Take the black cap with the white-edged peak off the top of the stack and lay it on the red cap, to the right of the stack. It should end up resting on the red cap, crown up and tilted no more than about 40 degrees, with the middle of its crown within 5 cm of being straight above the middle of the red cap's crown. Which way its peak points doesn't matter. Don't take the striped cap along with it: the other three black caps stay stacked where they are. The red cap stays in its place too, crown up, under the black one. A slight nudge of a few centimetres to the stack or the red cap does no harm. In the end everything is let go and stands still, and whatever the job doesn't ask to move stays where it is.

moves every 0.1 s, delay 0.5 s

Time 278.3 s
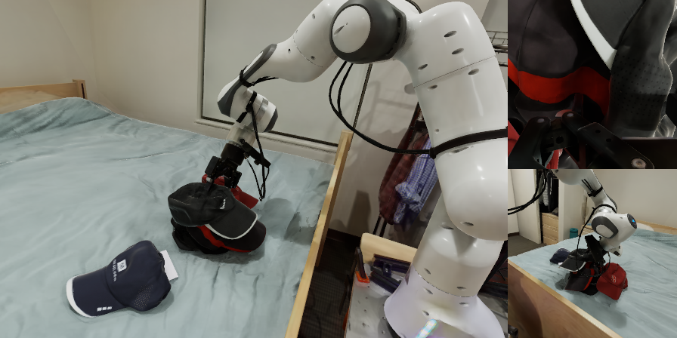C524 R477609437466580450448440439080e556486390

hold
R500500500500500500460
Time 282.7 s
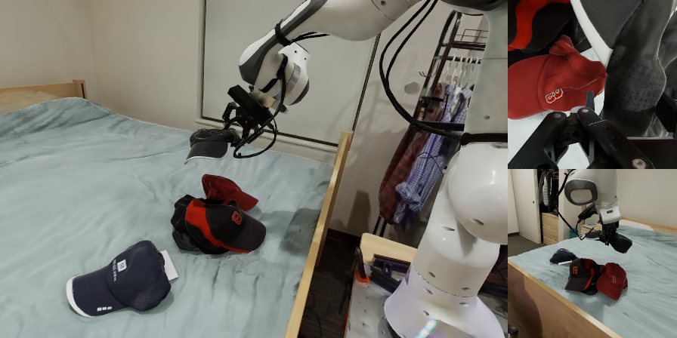C524 R485571465451584523428446542060e578465368

R491520511504526505490
R491522510505526505490
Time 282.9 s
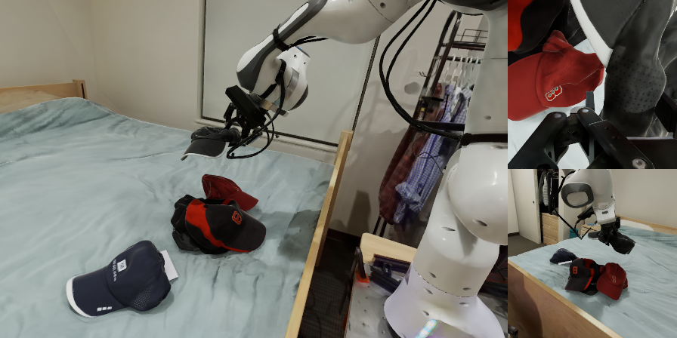C524 R485571466452582531436443551060e577466367

R490523510506525505490
R489522511508525504490
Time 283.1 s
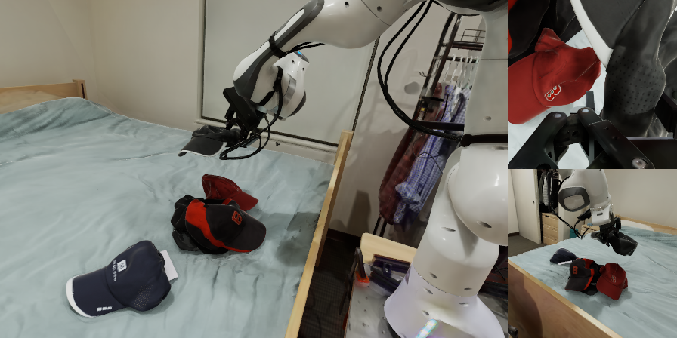C524 R485572468454580538445440558060e575466367

R490515511507518503490
R488511513507516502490
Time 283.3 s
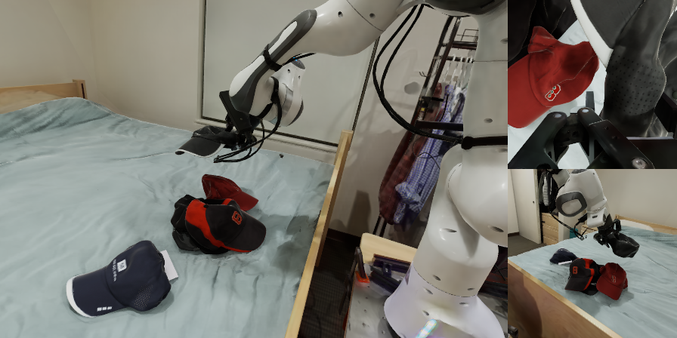C524 R485575468457578546455438564060e570468366

R487508514507515503490
R487505515507515503490
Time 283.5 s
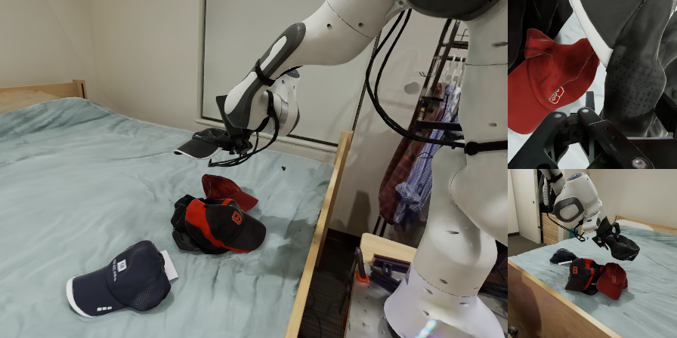C524 R485580468463576554468435569060e562471363

R485504513507512502490
R484504511506510502490
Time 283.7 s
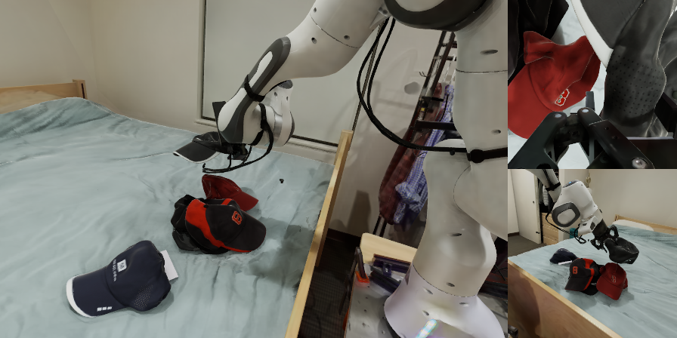C524 R485583467467574558474434570060e557474360

R483505510505509502490
R484505509504509502490
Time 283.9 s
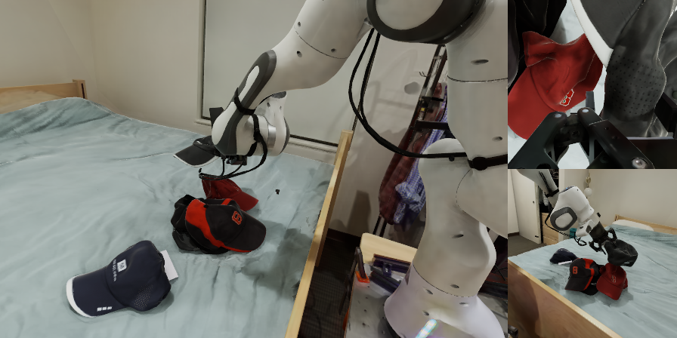C524 R485585468470573561480432571060e551477355

R484505509504509502490
R483503507503506501490
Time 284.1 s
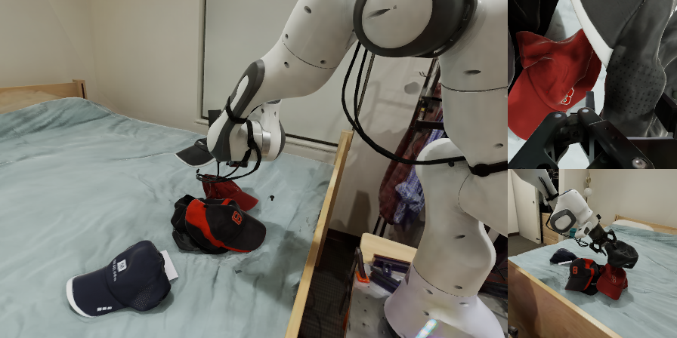C524 R485586468474571565486430570060e546481351

R483501506502503501490
R484499505
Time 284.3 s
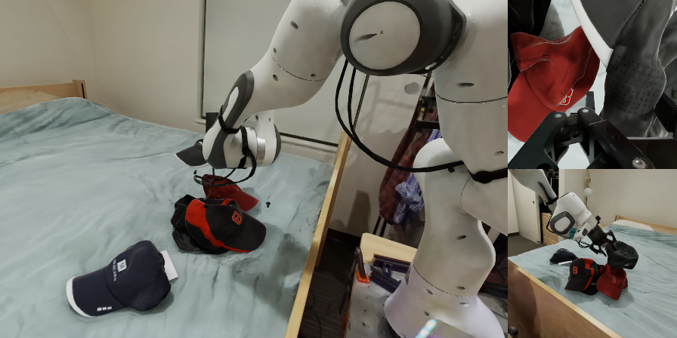C524 R485588469477569568490428569060e541485347

R485498505
R486496505
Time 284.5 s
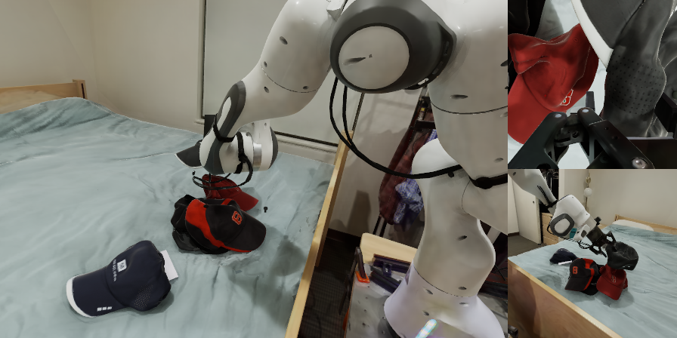C524 R485589469480568571494427568060e538489344

R485496504
R487497503
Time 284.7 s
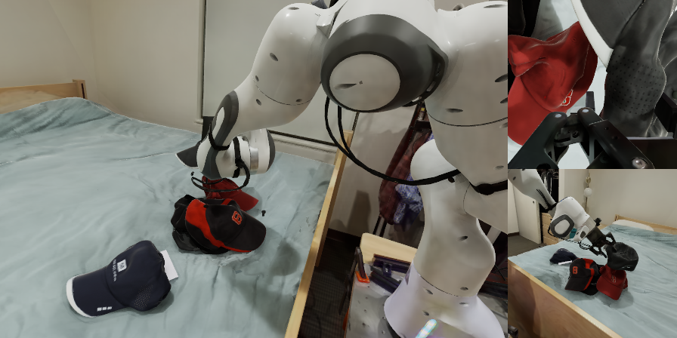C524 R484590469481566573496426567060e535493341

R491499501
R496501500
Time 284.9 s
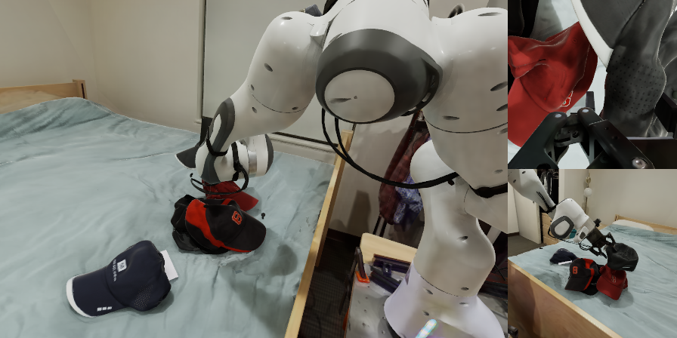C524 R484590470482566573496425566060e534494340

hold
R502501500
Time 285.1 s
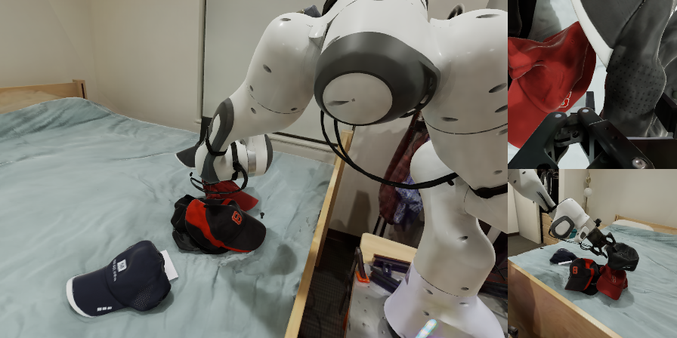C524 R483589470481566573497426567060e534495340

hold
hold
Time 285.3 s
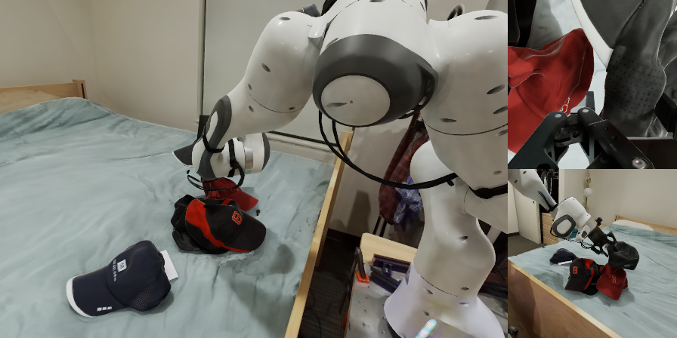C524 R481589471481566572498426567060e534495340

hold
hold
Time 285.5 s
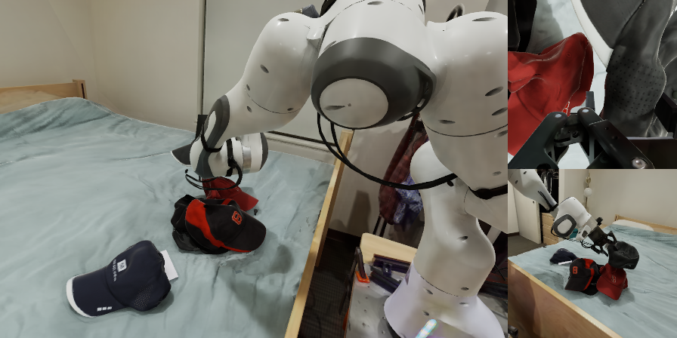C524 R480589471481566572498426567060e533496340

hold
hold
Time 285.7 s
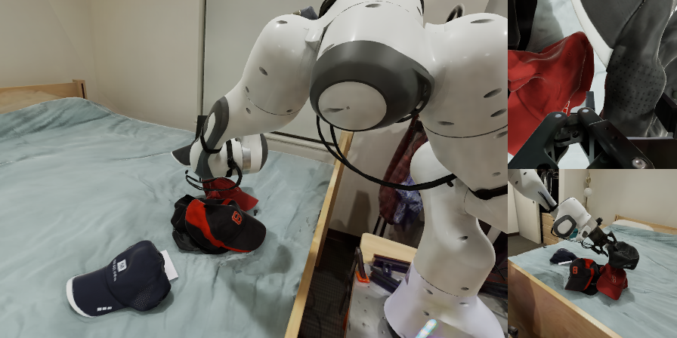C524 R480589471481566572497426567060e533496339

R502508500
R503517500
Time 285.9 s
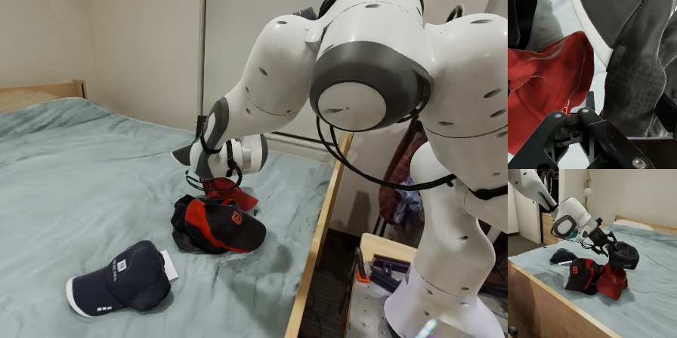C524 R480589471481566573496426567060e533496339

R504527501499500499490
R504532503
R503528505
R500524506
R498519506
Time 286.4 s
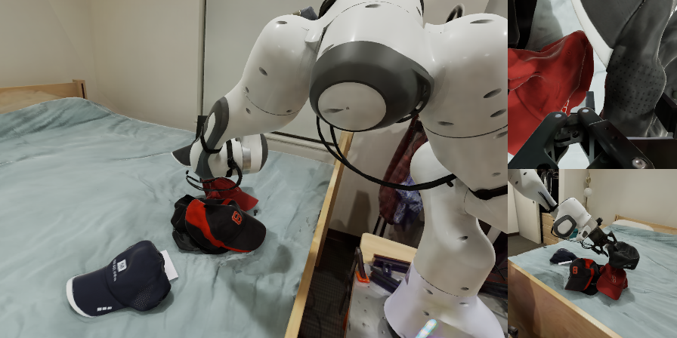C524 R481590471481567572496426567060e533496340

R496516505
R496513505
